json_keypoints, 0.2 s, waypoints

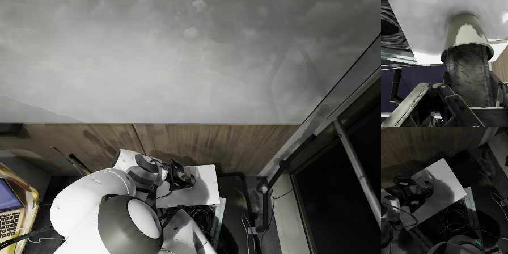R 297 16 147, 1 -72 -70, 100 4 -3, 51. Camera -2 6 1054, 54 -1 -84, -2 -100 0
{"arm": {"points": [296.2, 101.8, 230.1, 261.8, 14.1, 147.8, 332.5, 17.1, 145.5]}}

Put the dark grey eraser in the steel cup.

{"arm": {"points": [298.0, 103.8, 230.2, 283.3, 17.2, 147.1, 314.0, 18.4, 146.0]}}
